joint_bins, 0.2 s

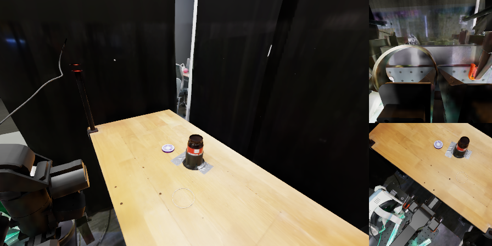R joints 1 53 24 -63 0 0, 95 1 47, -3 -1 -100, 1 -100 1, 2. Camera 248 -321 485, 49 74 -46, 85 -53 4

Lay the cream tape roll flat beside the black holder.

128 128 132 124 128 128 0
